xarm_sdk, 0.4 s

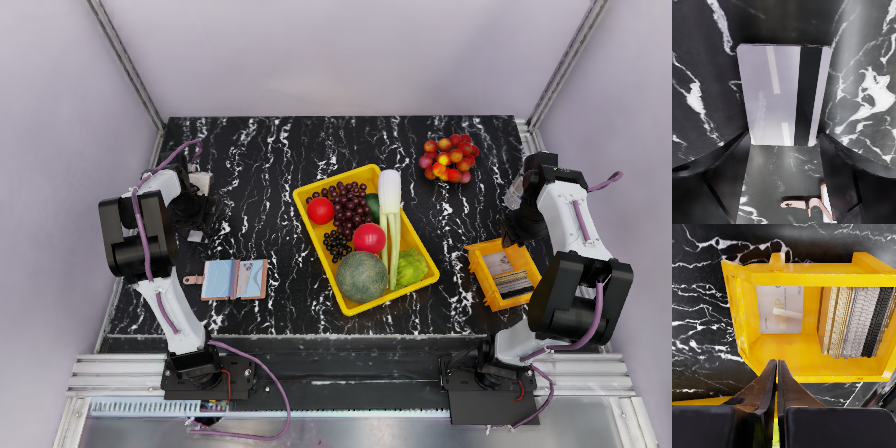R 265 -372 122, 6 -24 -97, -97 -25 0, 0. L 354 393 16, 17 1 -99, -11 -99 -3, 56. Camera -172 14 963, 50 1 -86, 0 -100 -1
right.set_servo_cartesian([265.0, -371.6, 122.0, -180.0, -14.1, -75.8])
right.set_gripper_position(0)
left.set_servo_cartesian([353.8, 392.7, 15.8, -178.1, -9.6, -6.5])
left.set_gripper_position(541)

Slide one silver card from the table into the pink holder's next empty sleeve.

right.set_servo_cartesian([264.9, -371.7, 122.0, -180.0, -14.1, -75.8])
left.set_servo_cartesian([354.4, 392.8, 29.6, -178.1, -9.7, -6.5])
left.set_gripper_position(501)
